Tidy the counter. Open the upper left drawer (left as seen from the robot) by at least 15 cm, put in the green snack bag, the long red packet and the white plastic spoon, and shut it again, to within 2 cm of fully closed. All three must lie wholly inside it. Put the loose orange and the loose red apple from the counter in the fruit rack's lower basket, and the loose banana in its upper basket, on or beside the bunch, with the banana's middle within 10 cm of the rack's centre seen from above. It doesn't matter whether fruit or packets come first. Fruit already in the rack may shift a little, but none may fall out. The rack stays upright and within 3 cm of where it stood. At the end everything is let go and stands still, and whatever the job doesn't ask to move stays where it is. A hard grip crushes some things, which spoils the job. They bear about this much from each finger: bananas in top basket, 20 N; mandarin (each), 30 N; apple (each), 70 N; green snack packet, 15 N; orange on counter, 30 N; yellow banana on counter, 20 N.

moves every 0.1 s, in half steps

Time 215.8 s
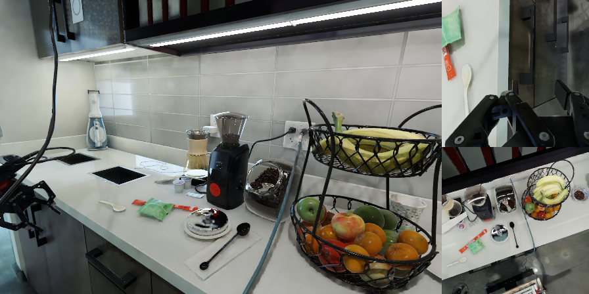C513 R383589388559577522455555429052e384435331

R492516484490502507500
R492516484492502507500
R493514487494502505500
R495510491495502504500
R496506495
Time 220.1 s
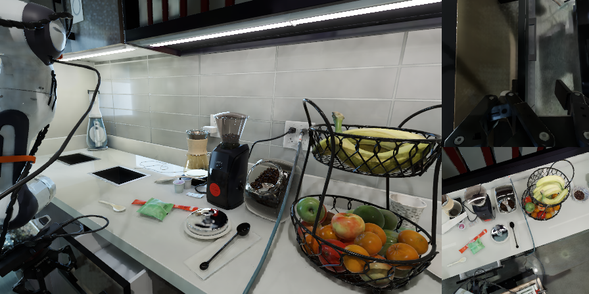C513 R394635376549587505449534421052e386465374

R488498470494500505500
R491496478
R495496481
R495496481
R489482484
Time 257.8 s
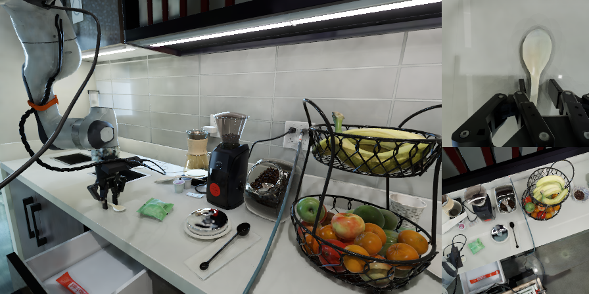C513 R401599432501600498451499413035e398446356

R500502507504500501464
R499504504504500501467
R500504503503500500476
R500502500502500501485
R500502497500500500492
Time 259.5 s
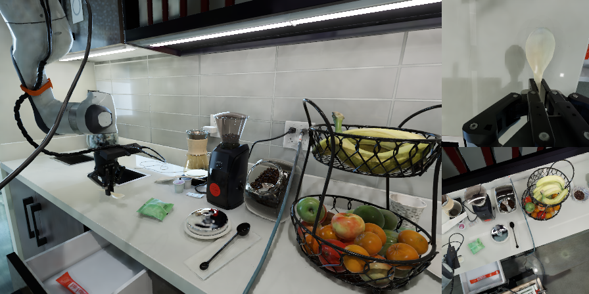C513 R402587432501600500451500413009e398441347

hold
R498500503
R498500503
R498500503
R498500503
R498500503
R498500503
R498500503
R499500504
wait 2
R495498474499510502492
R493498444496518502492
R491498433495520504492
R489494413493526502492
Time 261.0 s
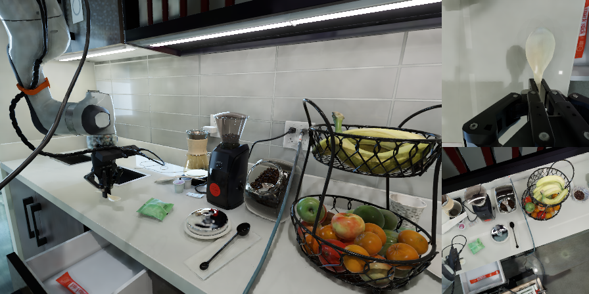C513 R401587427500600498446498416009e398440345

R487492402493530502492
R488490410494526501492
R488490405494528501492
R487488402494530501492
R487490412496526502492
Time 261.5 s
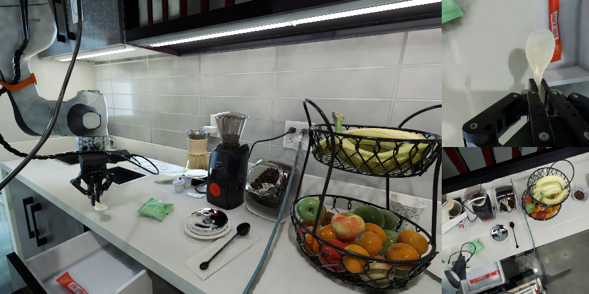C513 R399587412497600493433493426009e397436337

R487496412496526502492
R486502413497526500492
R485518421498522499492
R485534428502520497492
R487538452505514496492
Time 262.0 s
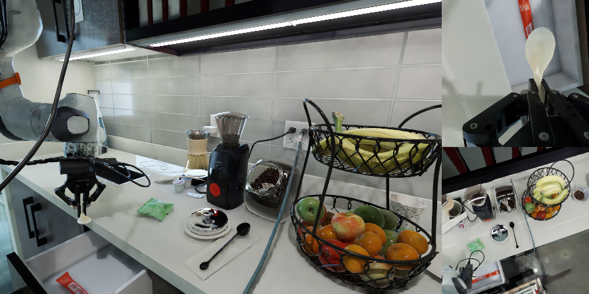C513 R396590397496599490424490435009e397434331

R490540467508510496492
R488556476510506497492
R486578479511504496492
R486578482508504496492
R485590481506504495492
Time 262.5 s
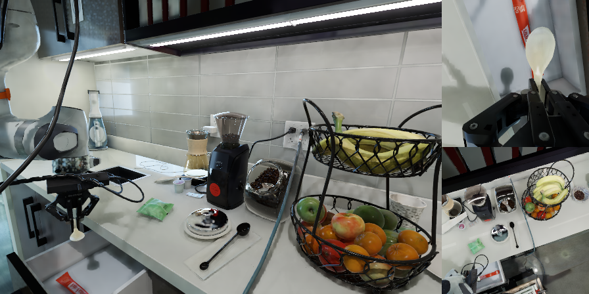C513 R395599392497600495423495436009e396436337

R483596482509504495492
R485584486508502496492
R489592484506502495492
R491596488505502496492
R492594491505502496492
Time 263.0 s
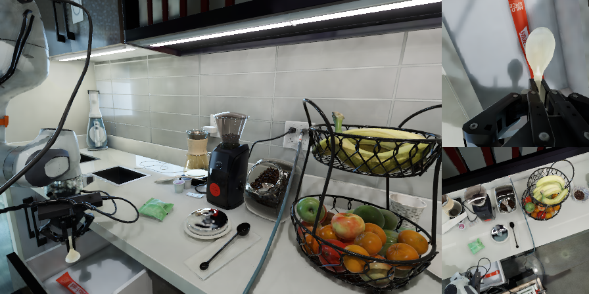C513 R393612389500600498423499436009e394445353

R494600498
R495606506
R495610509
R494614511
R494604511
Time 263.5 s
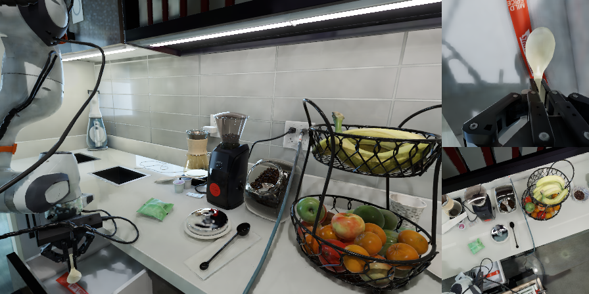C513 R393628388501600498423500436009e393458369

R495592509
R495566509
R495542509
R495524509
R494514508
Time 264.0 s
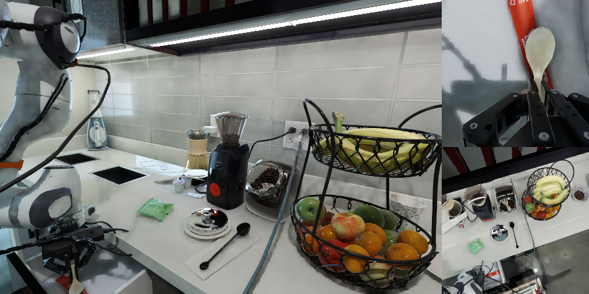C513 R393636388501600498423500436009e393467377

R495510506504502501517
R495510504504502501517
R496510502504502501517
R497510500502502501508
R497466500
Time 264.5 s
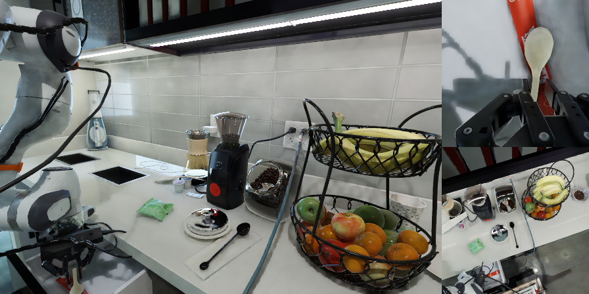C513 R392637388501600500422501438026e393468376

R499422502
R499382502
R500350493
R501330488494498501500
R505324484493498502500
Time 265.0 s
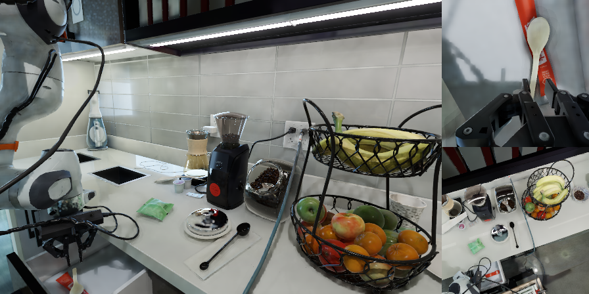C513 R392622392500600500422500438026e393454365

R511328486489498504500
R517336491488500506500
R522344491487498507500
R522352491485498509500
R514390485490496507500
